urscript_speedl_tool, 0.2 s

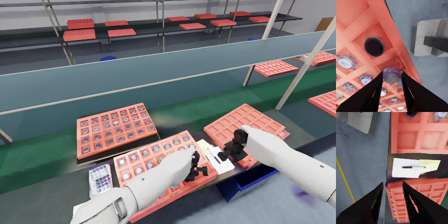R 356 750 442, 0 100 0, -44 0 90, 46. L 114 840 378, 0 100 0, -8 0 -100, 42. Base. Camera 948, 1 68 74, 100 -1 0

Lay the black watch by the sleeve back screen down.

speedl(in_tool([0.000, 0.000, 0.000, 0.00, 0.00, 0.00]), a=5) # right
rq_move(127) # right
speedl(in_tool([-0.001, -0.010, 0.028, 0.03, -0.01, 0.02]), a=5) # left
rq_move(165) # left
set_base([0.000, 0.000, 0.00])
